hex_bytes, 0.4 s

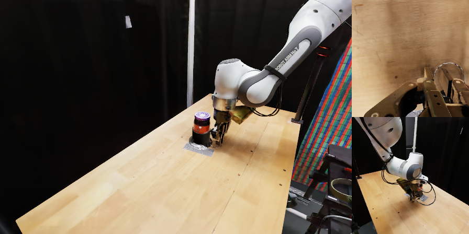R 193 460 618, 1 100 -2, -68 0 -74, 18. Camera 473, 0 48 88, 100 0 0

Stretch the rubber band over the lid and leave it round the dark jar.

7F57F9819800800800FFF
